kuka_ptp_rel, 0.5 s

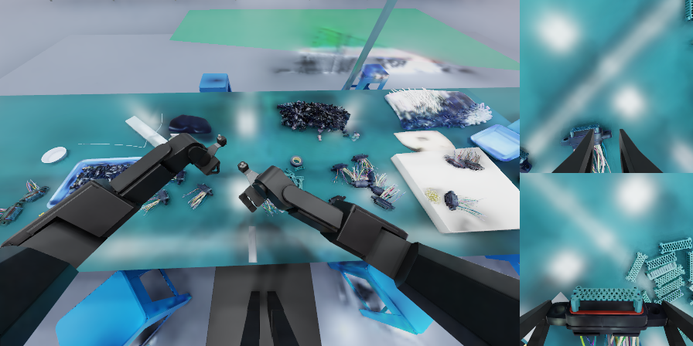R joints -21 11 61 -104 -21 -19 88, 419 33 131, 18 21 -96, 72 -70 -2, 93. L joints 27 -38 -42 95 47 -7 -79, 517 200 136, 13 -18 -97, -68 -74 4, 21. Torso joints 33. Base. Camera 219 25 628, 50 0 -87, 0 -100 0

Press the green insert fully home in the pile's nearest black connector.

R: PTP_REL {A1 -7.28, A2 -9.40, A3 23.49, A4 9.23, A5 1.60, A6 -57.23, A7 0.76}
R: GRIP(51.4)
L: PTP_REL {A1 3.84, A2 -2.87, A3 -6.24, A4 -1.93, A5 1.79, A6 -1.08, A7 2.27}
L: GRIP(23.7)
